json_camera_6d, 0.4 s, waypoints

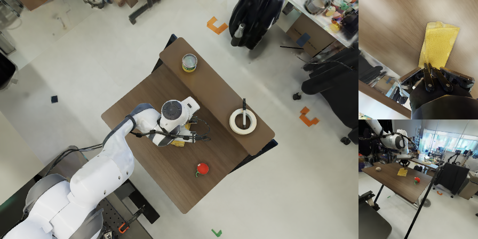R 29 4 1140, 16 10 98, -98 -8 17, 9. Camera 1160, 0 -18 -98
{"arm": {"position": [0.029, 0.004, 1.140], "rotation": [-0.100, 0.991, -0.086, -0.982, -0.085, 0.166], "gripper": 0.009}}

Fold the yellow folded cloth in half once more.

{"arm": {"position": [0.050, -0.001, 1.141], "rotation": [-0.092, 0.993, -0.080, -0.977, -0.074, 0.198], "gripper": 0.000}}
